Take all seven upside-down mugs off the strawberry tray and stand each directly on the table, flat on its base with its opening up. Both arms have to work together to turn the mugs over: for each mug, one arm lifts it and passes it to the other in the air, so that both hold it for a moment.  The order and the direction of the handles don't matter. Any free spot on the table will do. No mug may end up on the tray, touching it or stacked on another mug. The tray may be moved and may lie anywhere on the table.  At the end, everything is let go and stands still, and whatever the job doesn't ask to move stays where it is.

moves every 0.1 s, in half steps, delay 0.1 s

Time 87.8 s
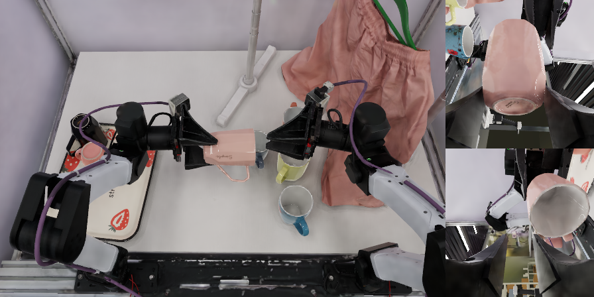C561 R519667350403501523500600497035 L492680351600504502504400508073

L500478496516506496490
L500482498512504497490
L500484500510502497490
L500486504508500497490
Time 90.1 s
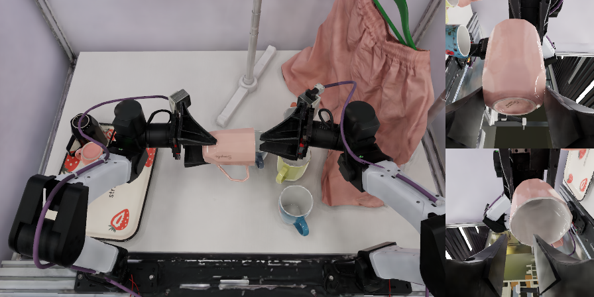C561 R513670350402503520502600493035 L492677350600502500502400502073

R451478513508506503500
R467478513511506505500
R473476513511506505500
R481478510509504505500
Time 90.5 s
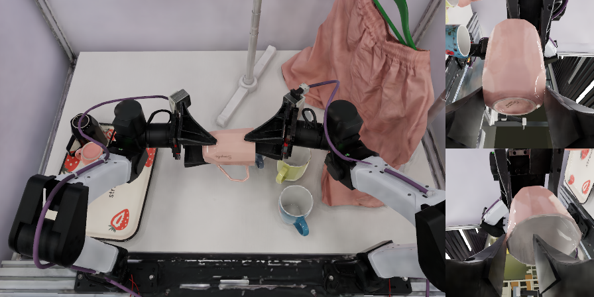C561 R507670351402503521502600493035 L492677350600502500502400502073

R482478506508504503500
R486476505509504505466
R486476505509502505466
R490480503506502503478
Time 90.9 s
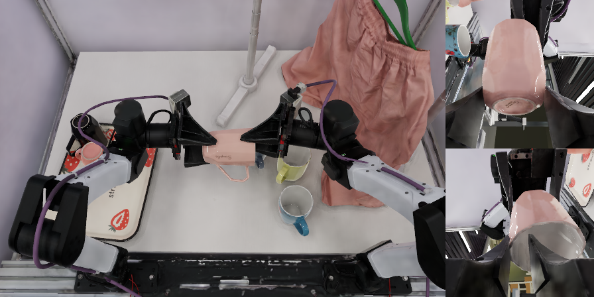C561 R506668352402501522500600496007 L492678350600502500502400502072

R492496501502502500494
R492496501502502500494
R492496501502502500494
R492496501
R492496501
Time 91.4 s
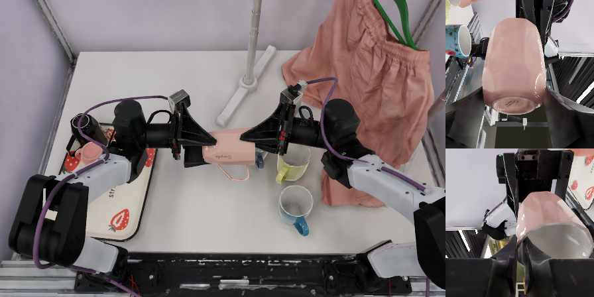C561 R506668352402501522500600496007 L491678350600502500502400502072

R494496501
R496498500
L502500500500502500514
L502500500500502500511
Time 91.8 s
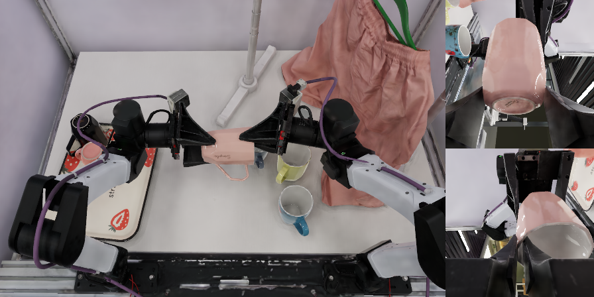C561 R505667352403501522500600497007 L491677350600502500502400501072

R506498499 L490500499500502500511
R518494500 L480502500
R542496500 L452510507498498502500
R564500498500498498494 L429516513498494504500
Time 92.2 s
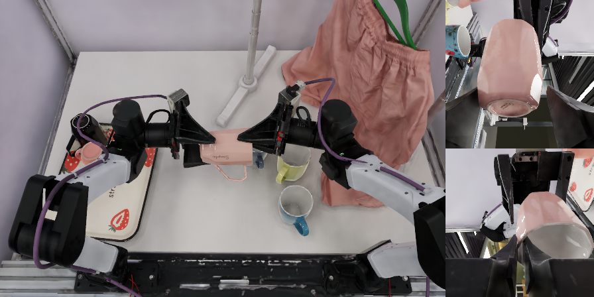C561 R505668352403502523501600497007 L490677350600502500502400501083

R562522496497500486494 L414532525495486509500
R547540485495500474494 L418550526489482511500
R524530476498496480494 L447550513485492510500
R507534473497496474494 L453556513481490512500
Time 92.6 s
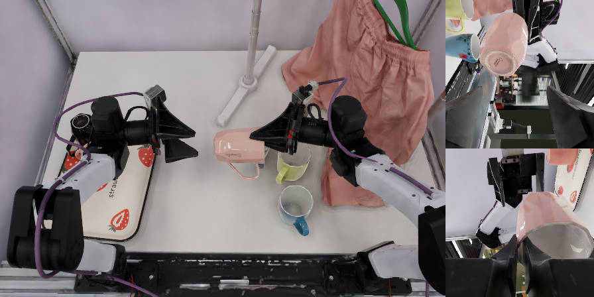C561 R512675354405514527512599492007 L477679357599505513505400500083

R500534478499498470494 L451556513481486514500
R490534479500500464494 L440560520480480522500
R488528479502500462494 L430566525476476526500
R488524483502502462494 L428568523473476535500
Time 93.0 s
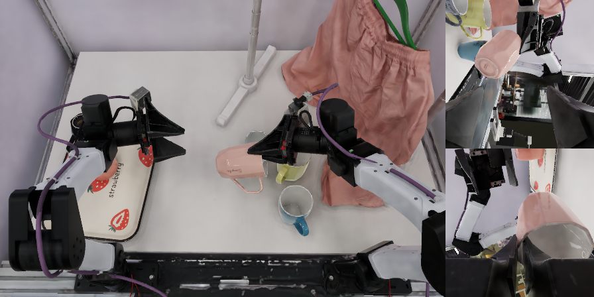C561 R509685351409534525531594487007 L470683361596514523513401502083

R491524487500504462494 L427576515468478541500
R493524491500504462494 L420580506462480546500
R495524494498506460494 L415576494461484548500
R496524496496506460494 L408568487461488548500
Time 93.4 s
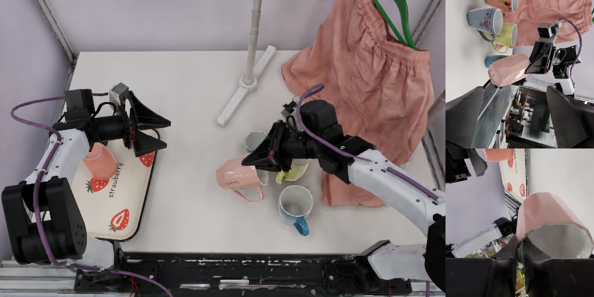C561 R507692348420554525553584486007 L458688369587535535533406512083

R498522496494506462494 L405562477458490546500
R500508500496506476494 L433552468463496534500
R502506500495506474494 L434546464461498532500
R500504500497506472494 L430540463459500534500
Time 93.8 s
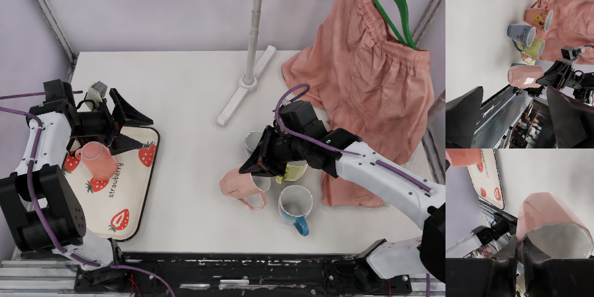C561 R507698346434571524569570482007 L445693370574556538551417523083

R496504498497506468494 L415534470458498540500
R496506496497508466494 L406534469458496544500
R502510496494510462494 L412536462454498545500
R506510497492512461494 L417536458452500543500
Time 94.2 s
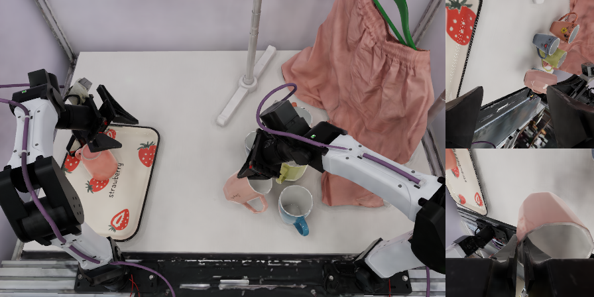C561 R505702345450583524582554482007 L432694373556575536567434533083

R506510497492512461494 L419538458450500543500
R508510497492514461494 L421538456450500543500
R511510493492516459494 L425538453450498543500
R515510492492518459494 L429536453450498543500
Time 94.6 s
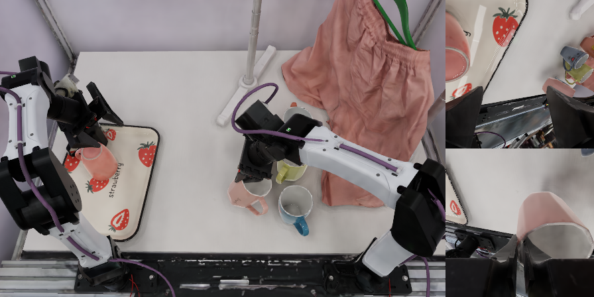C561 R503705344470593522592535481007 L420696373535590528579456543083

R518502496493516471494 L451532453457500528500
R522504496493516471494 L457534454456500526500
R524504498493516473494 L465534455458500524500
R520504498495516472494 L470532461458500524500
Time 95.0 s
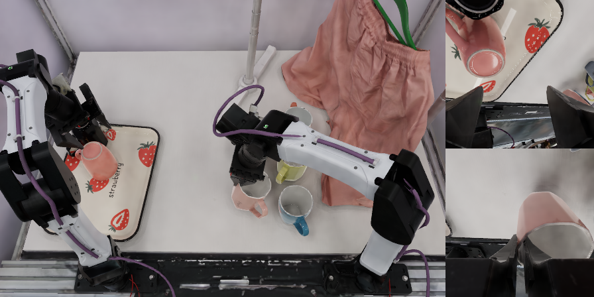C561 R503707343486597521596519478007 L411698373517597519584476549083

R518508494496514476494 L478534464462500520500
R521506494496514478494 L484534463463500516500
R522504496496514482494 L486534461467498511500
R522500500496514484494 L488532465467498511500
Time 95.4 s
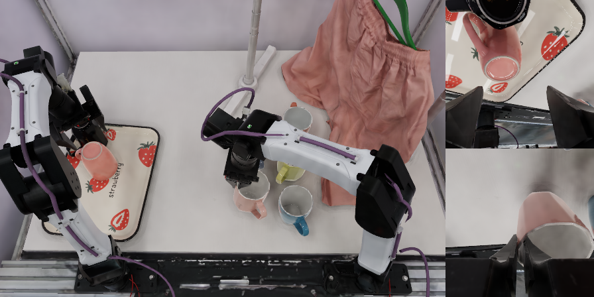C561 R503710342496598521597509477007 L408701373506599513585488551083

R520502500496514484494 L491532467469500509500
R520502498496514484494 L491532469469500509500
R520500498497512486494 L495530468472500505500
R520498496495512490494 L497524468474500503500
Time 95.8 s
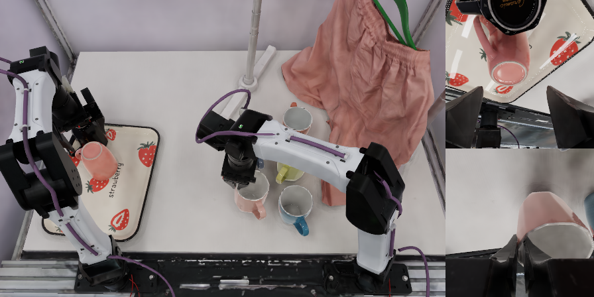C561 R502711343502598521597503475007 L406703373499600508585496552083

R522492498495510494494 L501518470478502500500
R522490500498510496494 L503518470478502498500
R520490500498510496494 L503518472480502496500
R520490500498510496494 L503518472480502496500
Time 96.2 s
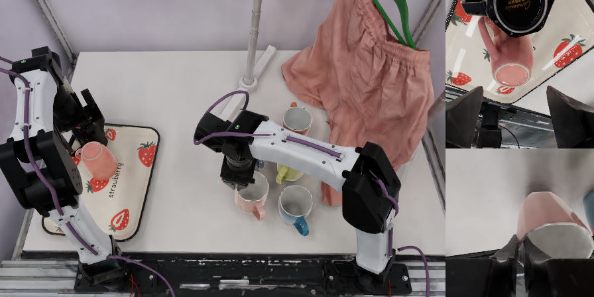C561 R503712342504598520597502475007 L405703373497600507585498553083

R518490500498510496494 L505516471480502496500
R514490501498506498494 L503508474483502496500
R508492501 L504500478488502497500
R506494503 L503496486494502499500
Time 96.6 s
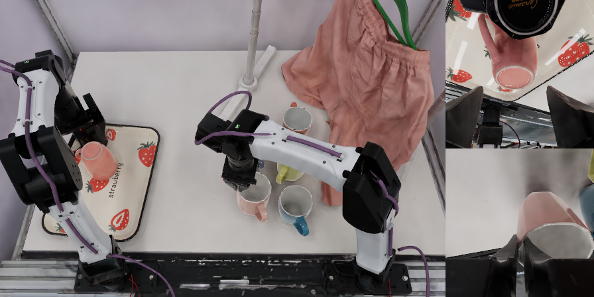C561 R504711342506598519596499472007 L406706370499600500585501553083

R502494502 L501496492
R500494500
R498494500
R498496500
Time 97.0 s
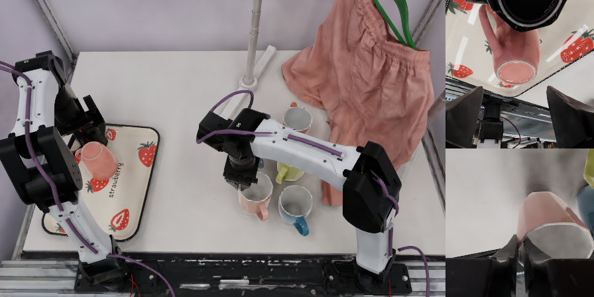C561 R505711342507598518596499471007 L406705369499600498585502553083

R498496500
R498496500
R498496500
R498496500
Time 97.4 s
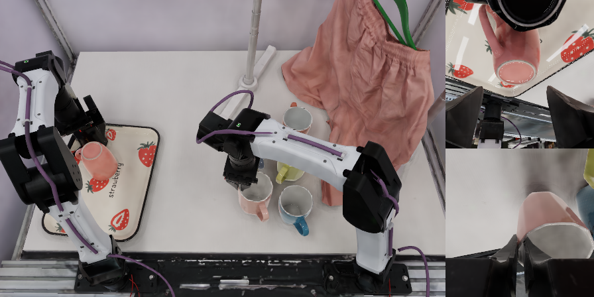C561 R505711342507598519596499471007 L406705369499600498585502552083

hold
hold
hold
hold
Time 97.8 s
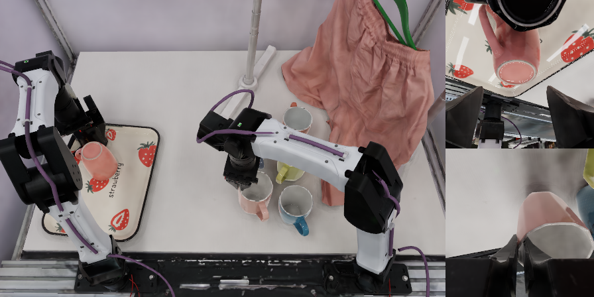C561 R505710342506598519596499471007 L406705369499600498585501552083

hold
R498512498 L500516504
R498522496 L502532504
R498528496 L502550504
R499534494 L502562502
R503532494 L503556506
R504528496 L501550508
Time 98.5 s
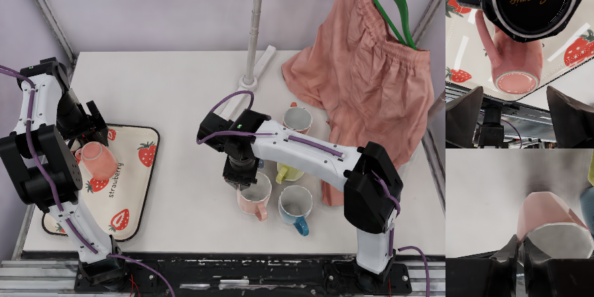C561 R504712342505598520596501471007 L406712369500600497585502552083

R504526496 L501540508
R504526496 L501536508
R505526493 L500530504
R505526493 L502528504
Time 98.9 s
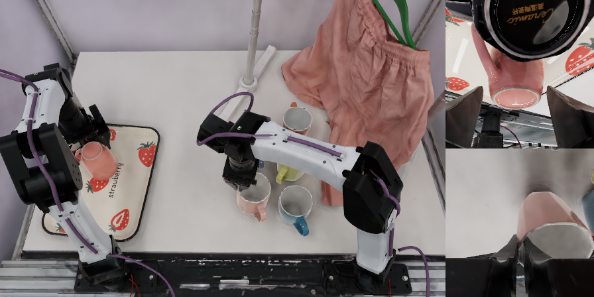C561 R504714343504598520596502471007 L406716370499600499585501552083

R507528493 L502526500
R507528493 L504524498
R507526493498502496528 L504522498496500498460
R505522493498502496528 L504522496496500498460
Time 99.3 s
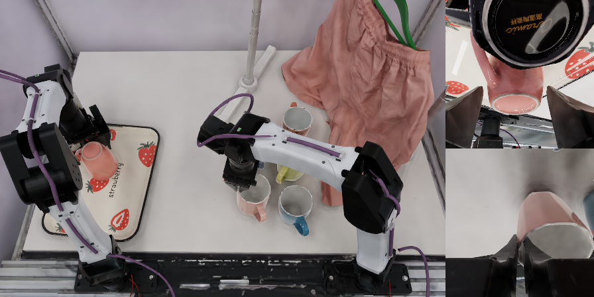C561 R504715343505598520596501471010 L406717370499600500585501552072

R505520493498502496524 L504520496496500498460
R507522493 L504520496496500498460
R507516493 L504510496496500498460
R507506493 L504498496
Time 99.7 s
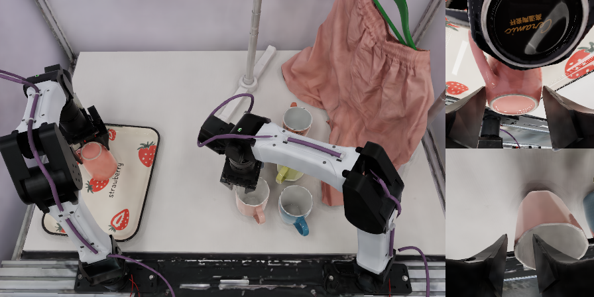C561 R504715342505598520596501471034 L406717370499600500585501552072

R506476495 L509468493498500496490
R502448496 L517438490497500494490
R504432502501500506500 L542430482503502486490
R507430505502500516500 L568430475508504477490
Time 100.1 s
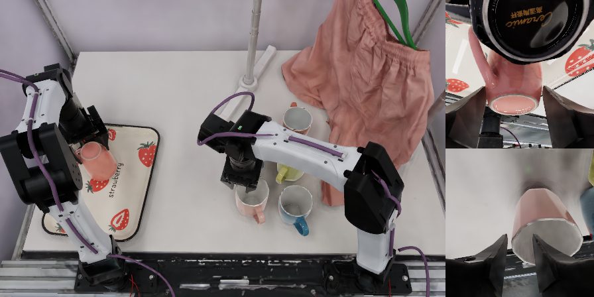C561 R504709343503598521596503471034 L406714370499600499586501552072

R516440502500498520500 L591438465513506469490
R514458501498498516500 L581446466511504473490
R512472501496494517500 L587452463511502469490
R510486497494492519500 L591458469511502467490
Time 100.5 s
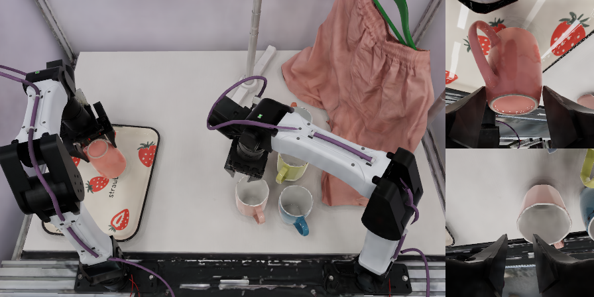C561 R506698345493597525594515470034 L416708367508600505588490547072

R510488499494492523500 L605462465512502461490
R502490502498492520500 L586464477511500467490
R495480507500492524500 L589458483515500464490
R491478507503490528500 L593456489514500462490
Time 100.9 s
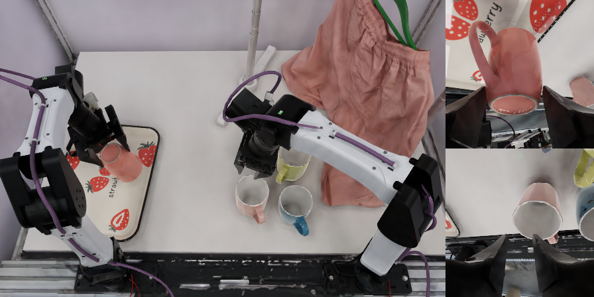C561 R509695345484596524593523471034 L426705362520598508587479544072

R493480509501490530500 L605456484514502458490
R497476510502490536500 L615450485517504452490
R493470513504490540500 L617446488519504450490
R489474511504490536500 L606448492517502452490
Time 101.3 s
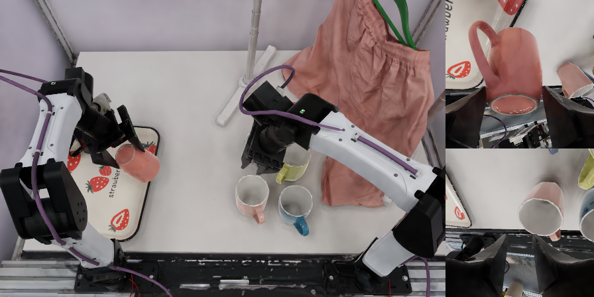C561 R511690346470592526589537472034 L439702359534593511585464539072

R485472512504488540500 L608446491519502448490
R483472512506488542500 L610444491519504444490
R485482510504488536500 L594450493517502448490
R485474510506488540500 L598442494519506444490
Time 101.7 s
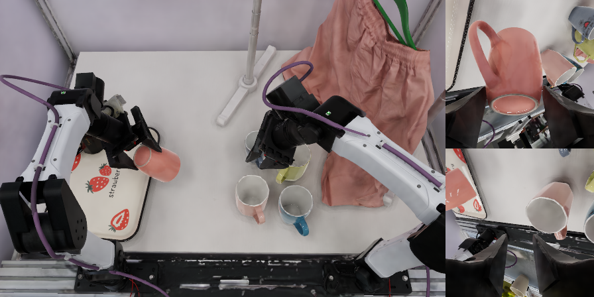C561 R514686347456585528582551473034 L451699356549586515579449534072

R481468512509486545500 L602438494520508440490
R485468514511486551500 L608434491522510434490
R487462513511484555500 L609428487521512428490
R483456514514482557500 L603422490521514426490
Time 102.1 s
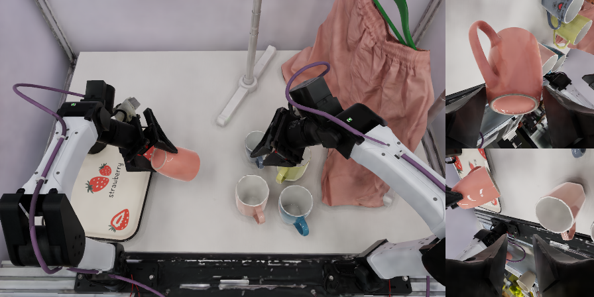C561 R516682348440575530571566475034 L463696354565574518569433527072

R479454512516482559500 L598418494523516423490
R481458510516480559500 L590416493523520423490
R483458508516480559500 L582414492523522423490
R485452510514480561500 L571410489523526423490
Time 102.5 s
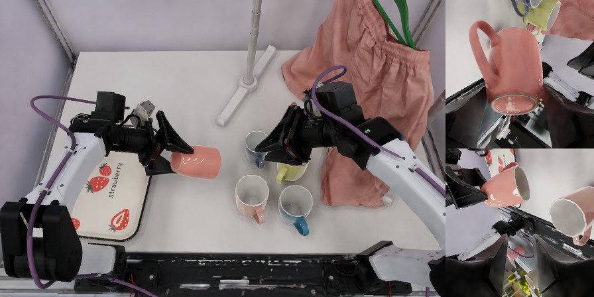C561 R517678349424557532554582481034 L474694353582554518550416521072

R485450510516480561500 L565406488523528423490
R486448505516480561500 L557406484523530427490
R488448503518478561500 L548404481524532433490
R490446499518478559500 L542404480522534442490
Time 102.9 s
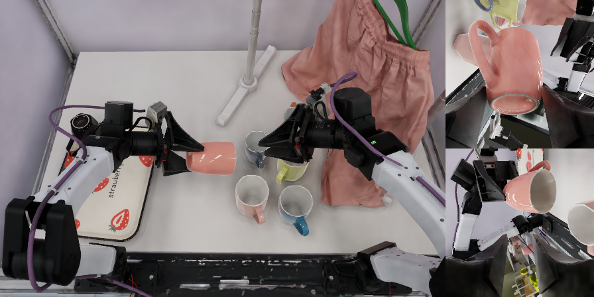C561 R518675351412535531532594485034 L482690353594530516528405515072

R492446497519478554500 L538410480521534450490
R491452495518480542500 L528428479518530462490
R491460495515482533500 L522444480515526470490
R492470497513484525500 L518454480512522479490
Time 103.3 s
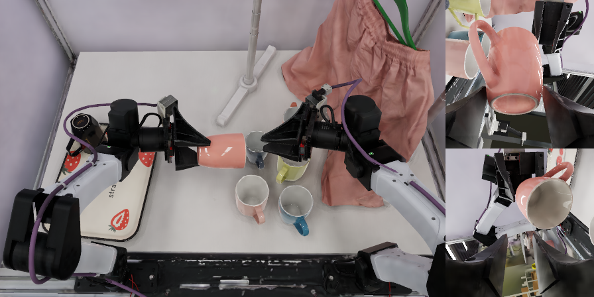C561 R517669351405514528512599492034 L487683353599513510512401508071

R494486497508486519500 L518458480512520481490
R496496496506488516500 L518466480511520485490
R496498498506490516500 L516470482509518485490
R496498498505490514500 L516474482509516487490
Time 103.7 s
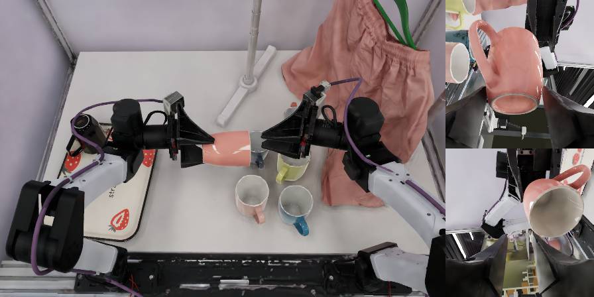C561 R517667350403506526504600495034 L490680352600507506506400505071

R498502500505492510500 L511476485509514489490
R498504498503492506500 L504480483507512491490
R498506498502494504500 L501482486507510493490
R498510500500494502500 L499484486508510495490
